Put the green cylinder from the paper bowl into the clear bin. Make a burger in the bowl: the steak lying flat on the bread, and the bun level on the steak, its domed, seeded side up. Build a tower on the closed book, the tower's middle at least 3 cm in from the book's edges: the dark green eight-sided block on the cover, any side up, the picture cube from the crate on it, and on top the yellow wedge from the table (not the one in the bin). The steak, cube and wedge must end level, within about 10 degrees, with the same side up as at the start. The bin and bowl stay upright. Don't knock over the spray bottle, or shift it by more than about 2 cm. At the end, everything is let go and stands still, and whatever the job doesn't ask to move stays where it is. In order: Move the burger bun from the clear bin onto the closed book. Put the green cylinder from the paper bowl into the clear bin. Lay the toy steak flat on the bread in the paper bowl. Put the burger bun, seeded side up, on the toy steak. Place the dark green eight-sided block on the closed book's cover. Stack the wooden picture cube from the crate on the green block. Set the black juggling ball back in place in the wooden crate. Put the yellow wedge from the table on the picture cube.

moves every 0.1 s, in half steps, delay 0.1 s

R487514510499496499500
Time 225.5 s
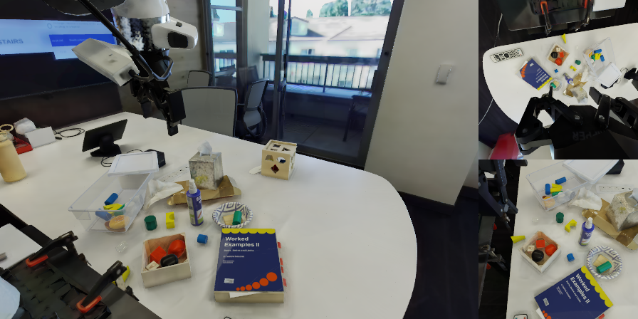C526 R457546383492597525426478563088e374450292

R474526520499492499500
R447556541494482497500
R426578559492474494500
R406604576486460491500
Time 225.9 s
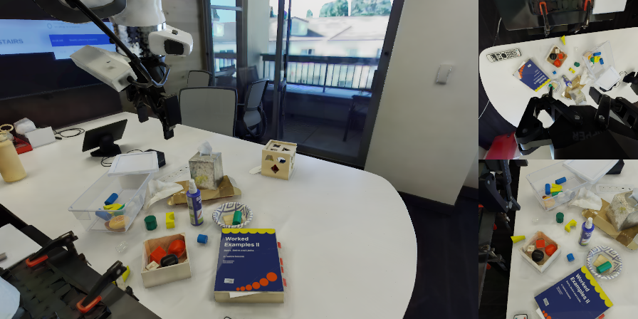C526 R451552387491597522422479559088e376449294

R395618584483452489500
R394626589480442489500
R395628587477436489500
R401630587476432487494
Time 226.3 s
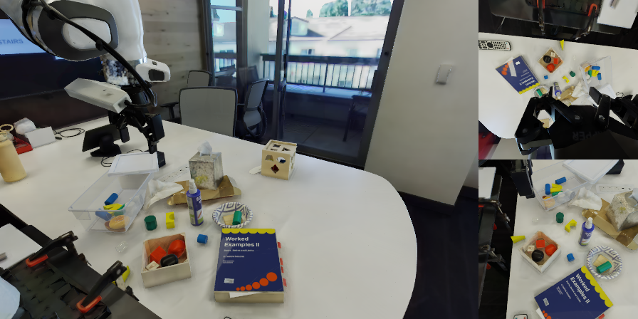C526 R435567398491599512410487541088e381447303

R403630587476430487494
R409628590475426486494
R410628597473424487500
R412628601473426487500
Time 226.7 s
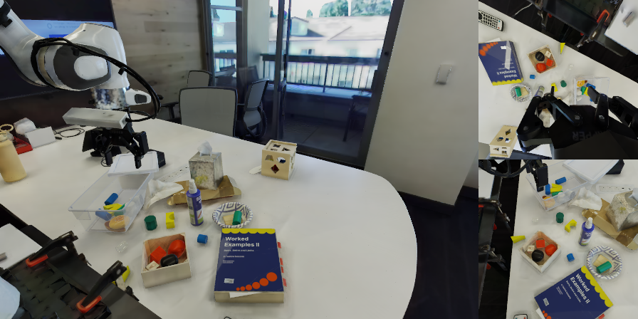C526 R415587410497600495400497503081e387447328

R409632604473426487500
R406636607475430489500
R403638610476434490500
R403636610479442490500
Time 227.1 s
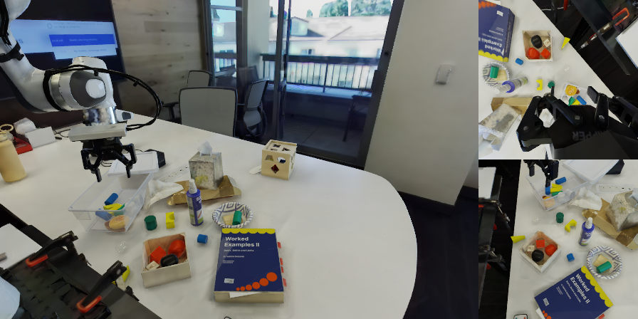C526 R401603420506598484405501470081e388453351

R406632607482448490500
R422616594483460491500
R435600582486470491500
R459572563489480491500
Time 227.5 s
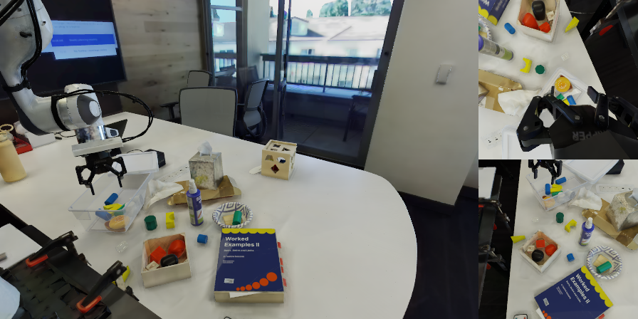C526 R384623434515596478417500444081e384468373

R476552549493488493500
R493526532494494494500
R501510521497498494500
R506498514497500494500
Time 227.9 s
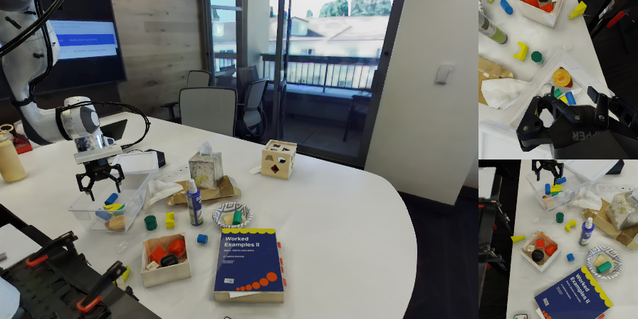C526 R380630439517596477420499439081e381475381

R504494510
R504492507
R504494507
R503496506
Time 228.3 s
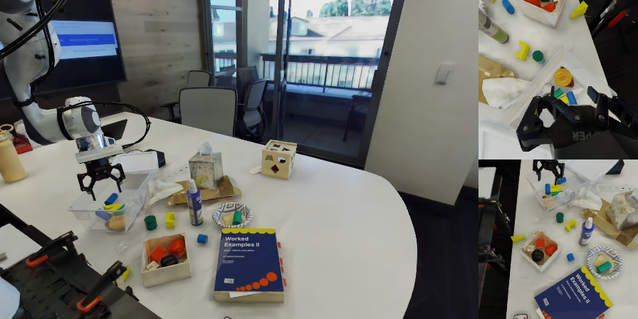C526 R381630440518595476421500439081e381476382

hold
hold
hold
hold
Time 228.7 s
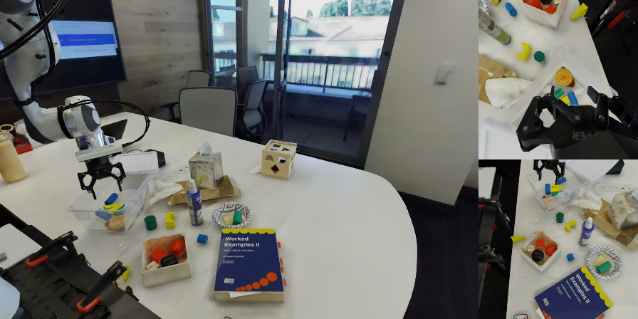C526 R381630440519595476420500439081e381476382

hold
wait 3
R506512497499494499500
R513528496496490499500
R516554493496490499500
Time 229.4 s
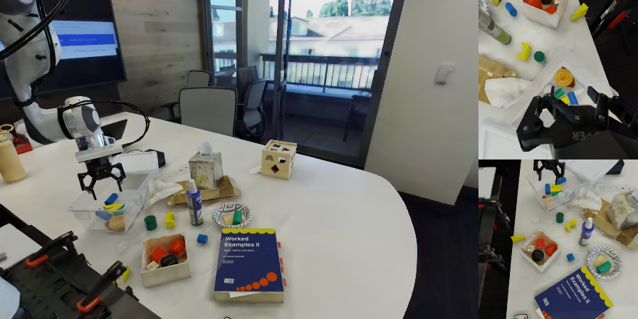C526 R381631440520595475421500439081e381477382

R518576493496490499500
R518588496499492499500
R514594500501494501500
R510584504
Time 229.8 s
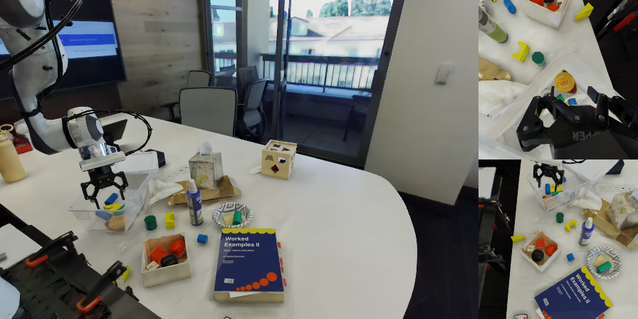C526 R383641437522594472423499436081e381484387

R507574507
R507558510504498501500
R506546511506498500500
R506538511507498501500
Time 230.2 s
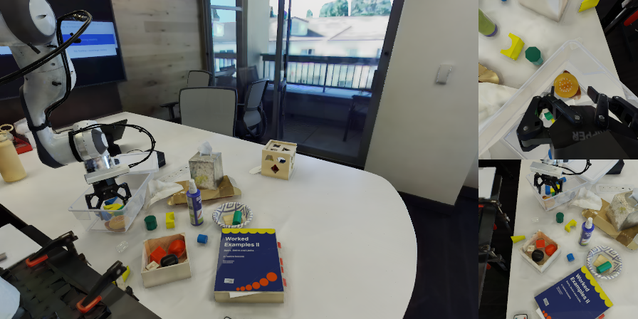C526 R384650436522593472424498435081e381490391

R506534511507498501500
R506532509506498500500
R506532509
R504526510506500500500
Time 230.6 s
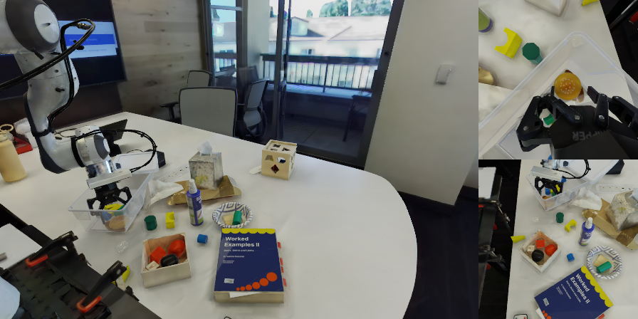C526 R385655436522593472424498435081e381494392

R503518508507500501500
R504512510507500501500
R504506510507498501500
R503504508506498500500
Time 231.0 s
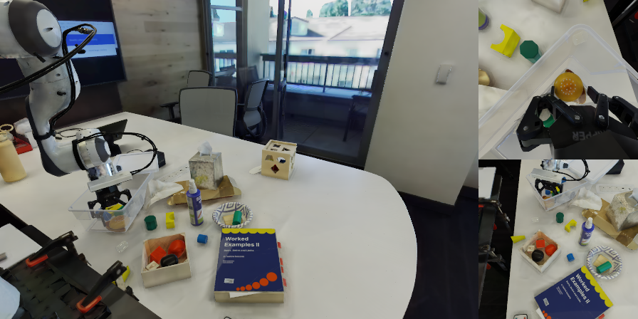C526 R385656436522593472424499435081e381495393

R503504508
R501504504
hold
hold
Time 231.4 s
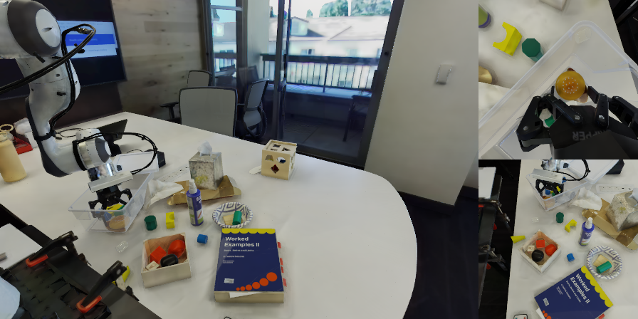C526 R385657437522594474424500435081e380496393

hold
hold
R500498497
R500498497
R500498497
R500498497
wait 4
R500496500500500500460
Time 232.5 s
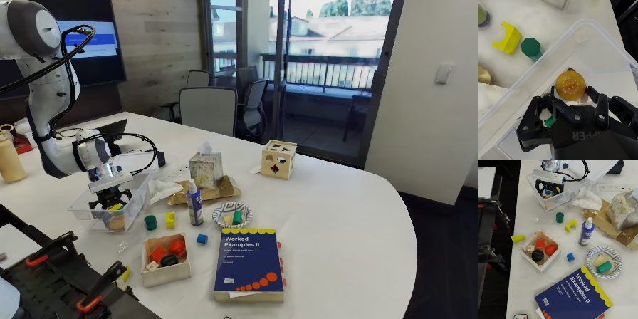C526 R385657437522594475424500434081e380496393

R500496500500500500460
R500496500500500500460
R500496500500500500460
R500496500500500500460
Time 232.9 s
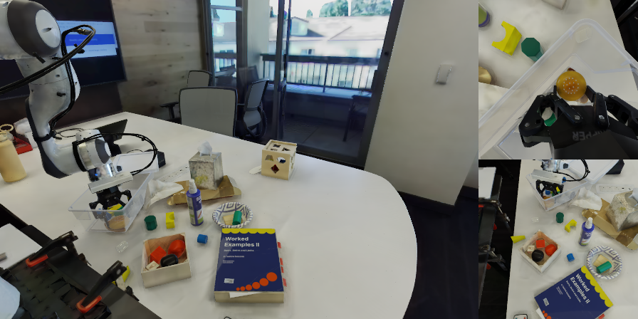C526 R385657437522594475424500434071e380496393

R500496500500500500460
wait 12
R500488500
R499476501
R497460503
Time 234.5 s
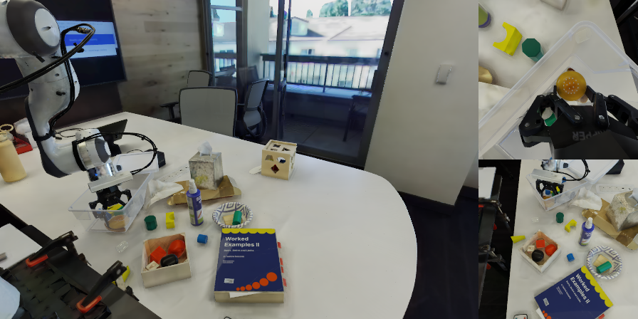C526 R385656438522594475424501434071e380494393

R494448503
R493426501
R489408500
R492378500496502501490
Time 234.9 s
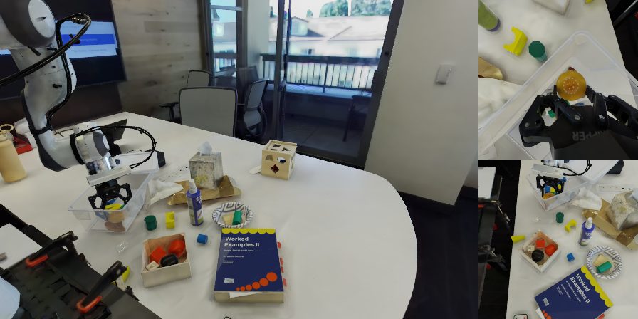C526 R385648440523595477425502434071e380488389

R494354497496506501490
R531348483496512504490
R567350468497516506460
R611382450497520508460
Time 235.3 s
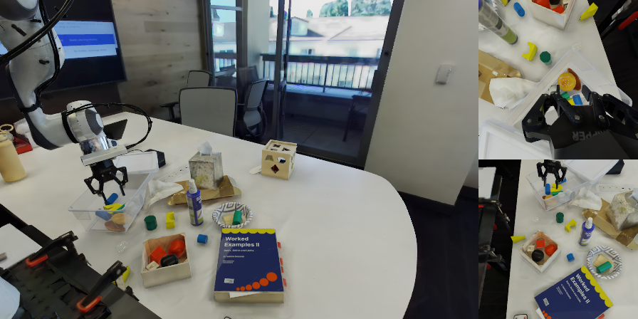C526 R386630442524594477422504437053e381478383

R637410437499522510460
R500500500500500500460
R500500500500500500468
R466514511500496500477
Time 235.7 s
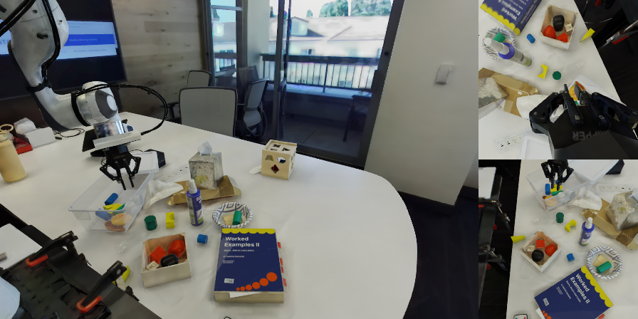C526 R402618437522595476417505444018e388467373

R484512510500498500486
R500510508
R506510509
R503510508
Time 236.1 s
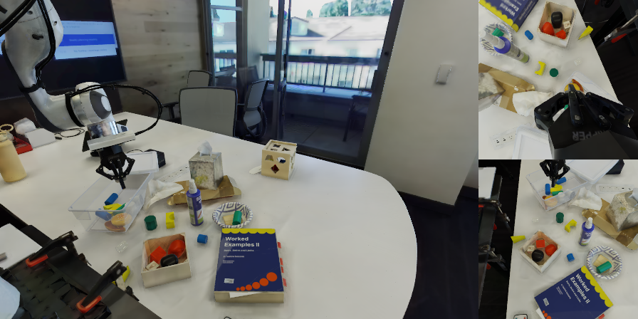C526 R398618437522595476418505443000e386468374

R503510508
R501510510
R501510510
R501508510
R501506510
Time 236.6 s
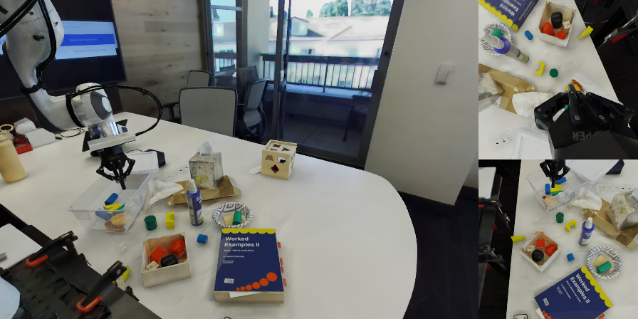C526 R398619437522594476418505443000e386468374

R500504508
R500502506
hold
hold
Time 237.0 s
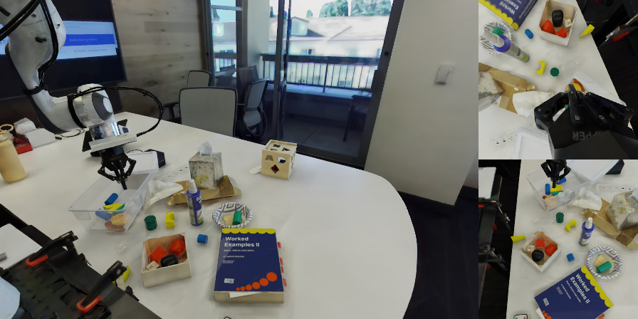C526 R398620438522595476418505443000e386469375

hold
hold
R486506503499494504540
R473514507497488506540
R450528515493470513540
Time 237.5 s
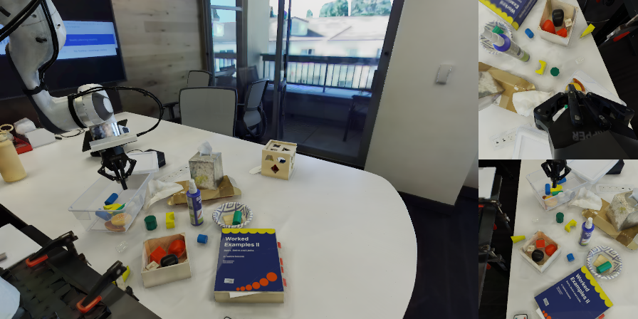C526 R398620439522595477419504441011e386470376

R432540522490456518540
R426546525487450521540
R431546527489452520540
R448538521490464516540
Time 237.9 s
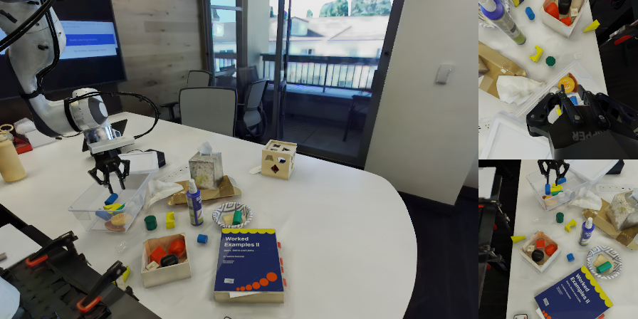C526 R387625442519595477435495424046e385473379

R462530518494476511540
R480518511496486507532
R490508507496492504523
R497502503497496503515
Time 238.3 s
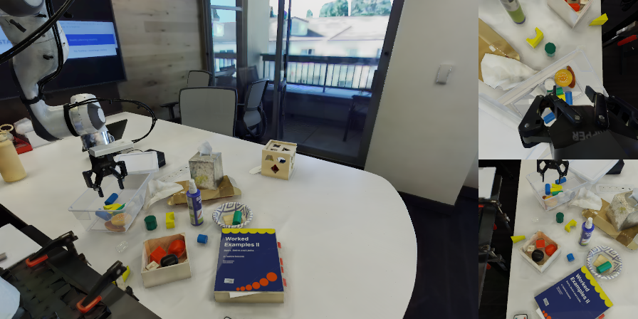C526 R383629444517596477443490419082e385477382

R497500500499498501505
R497498497
R494498497
R496498496
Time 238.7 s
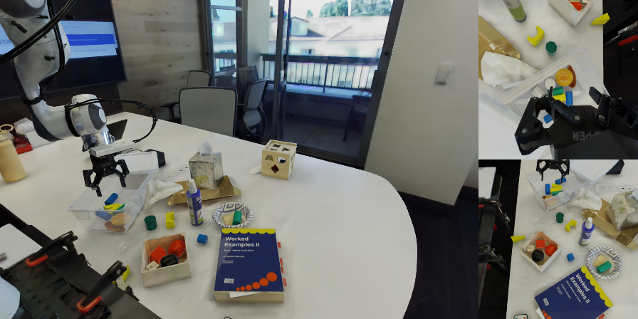C526 R383629444517596477443490418088e386477383

R497498497
hold
R501498496
R501498496
R501498496
R501498496
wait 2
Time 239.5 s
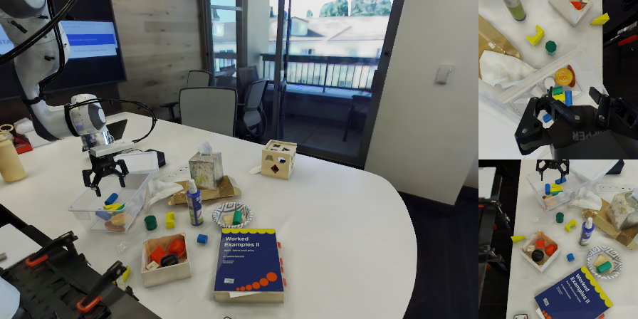C526 R382629444517596477443490418088e386477383

hold
hold
R499504499509508494480
R499508499516518490480
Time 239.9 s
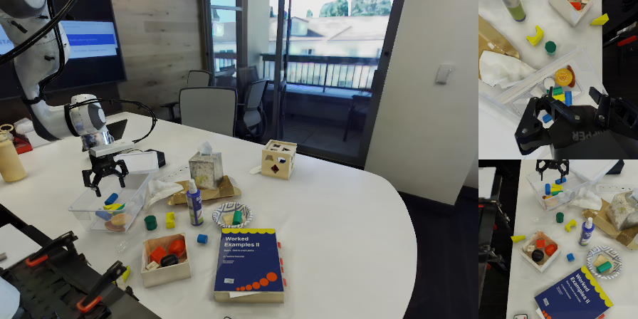C526 R383629444517596476443490418086e385477383

R497514497528530480463
R497516497540538472472
R496516493547544468462
R492510491550546468471
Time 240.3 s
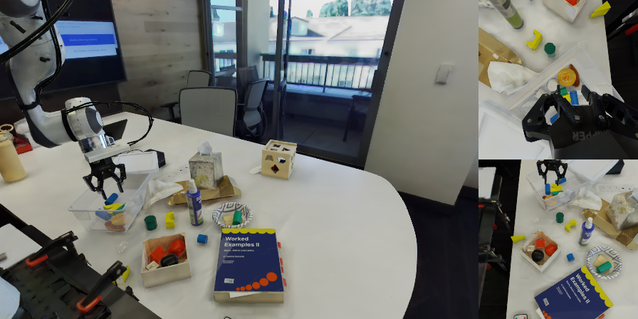C526 R383633444524596486430507429047e379477382

R493504493551548469460
R496502496552548471470
R496504499551548472471
R499510501551548472481
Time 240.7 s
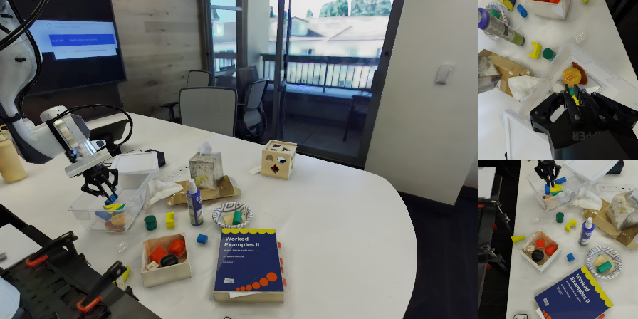C526 R383634443537593499420531448014e366478380

R500516503551546472490
R504520507552546471500
R517536511544534479500
R530548519534524486500
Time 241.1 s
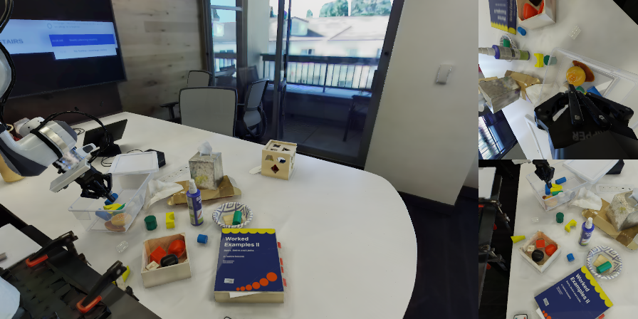C526 R383635442552585507418553477000e349483378

R539556526523512492500
R545556531517506497500
R538548533511502500500
R527542530510500501500
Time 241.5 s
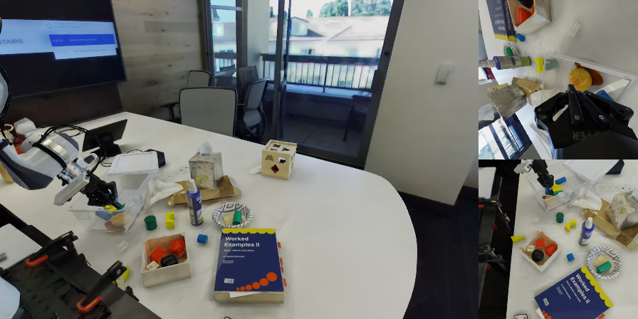C526 R388643442558581510420559488000e341492379

R520536528508498503500
R515532527508498503500
R514528526508498503500
R513526524508498503500
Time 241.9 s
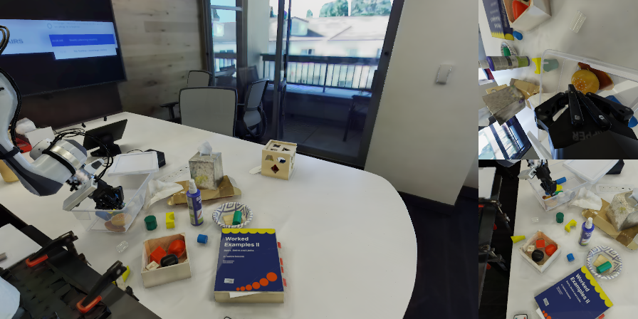C526 R393649443559580510420560489000e341498382

R506518523510500504500
R501510521508500506500
R498504521507498504500
R497502520507498504500
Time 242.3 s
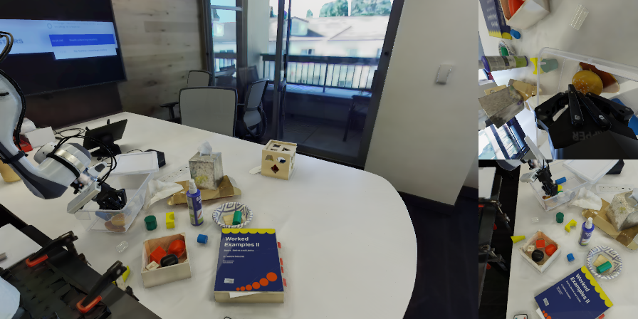C526 R394651444559580511420560489000e341501383

R497500517507498504500
R496502516507498504500
R499500513506500503500
R500500508
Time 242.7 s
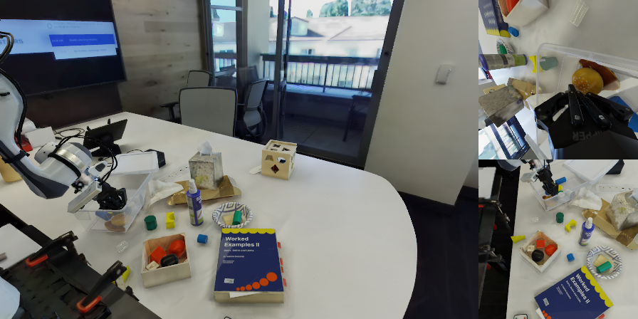C526 R394651446557581512420559490000e341501383

R500500506
hold
hold
hold
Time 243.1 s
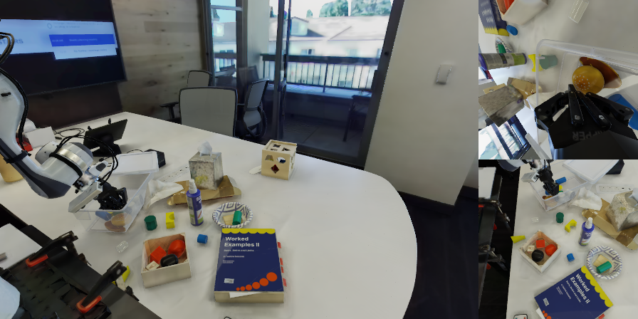C526 R394651446557581513419558491000e341501383

hold
R499502499
R499506499
R494506497
R490504496
R484502493
R479502490
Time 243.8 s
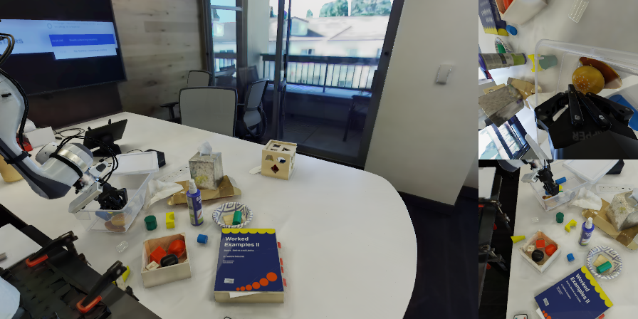C526 R393651446557581513419558491000e341502383

R475500489
R473498487
R472496486
R473496484
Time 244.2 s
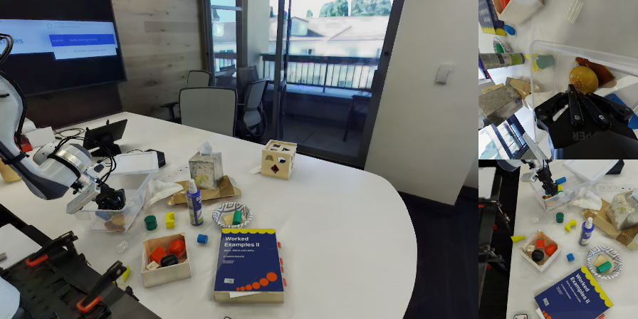C526 R391652446557581514419558491000e340502383

R476496482
R477496480
R479496479
R480496477
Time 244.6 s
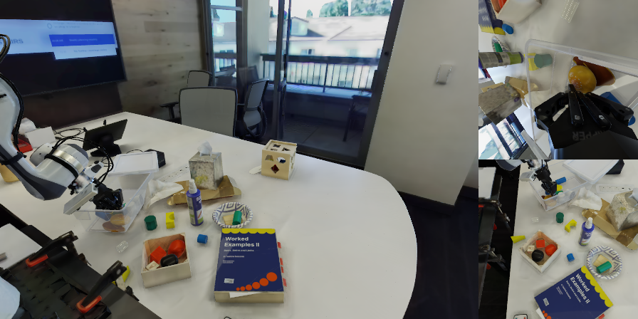C526 R389652446556581515419558490000e339502382

R483496477
R486496477
R486496477
R489496477
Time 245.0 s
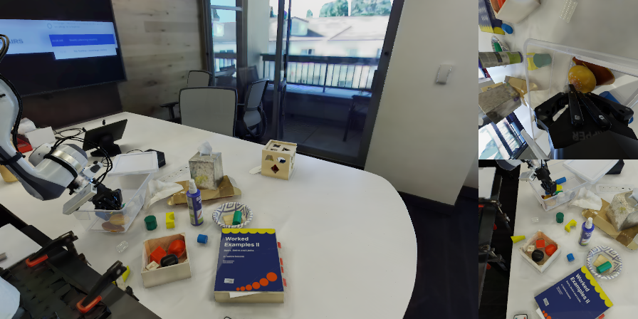C526 R388652446556581515419558490000e339502382

R489496477
R490496479
R494496483
R499496484
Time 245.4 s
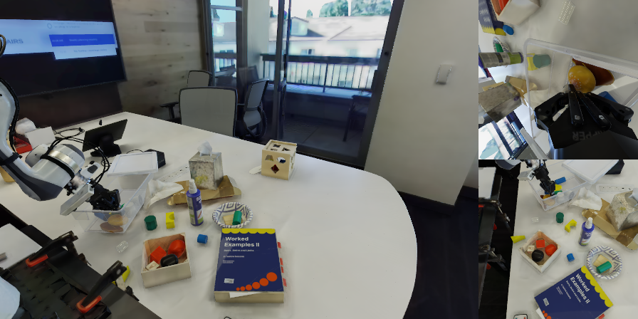C526 R387652445557581515420559490000e338501381

R500496489
R501498493
R501498496
hold
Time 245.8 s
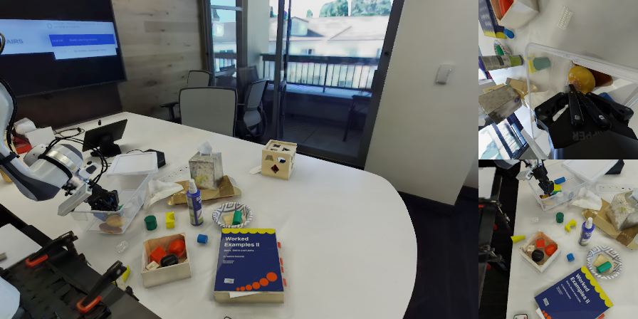C526 R387651443557581513419559491000e338500381

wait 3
R503500503
R503500503
R503500503
R501500504
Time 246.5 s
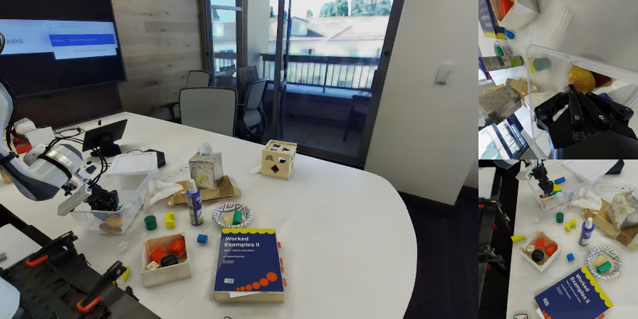C526 R387651443557581513419558491000e338500380

hold
R503494503500502503500
R503488500499504507500
R508490500494512514500
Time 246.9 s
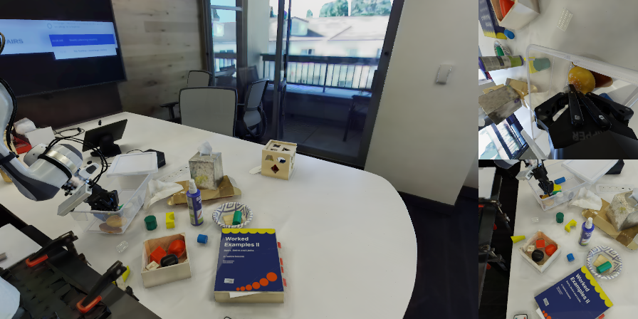C526 R387651443557581513419558491000e339500381

R513492501493520521500
R518496504493526527500
R521498507491528528500
R521502510494522523500
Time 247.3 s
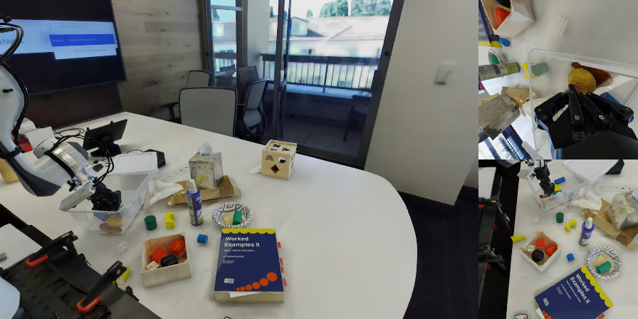C526 R388652441550587504413550497000e347496385

R518506516496514516500
R511508514499508507500
R504512513
R500510511
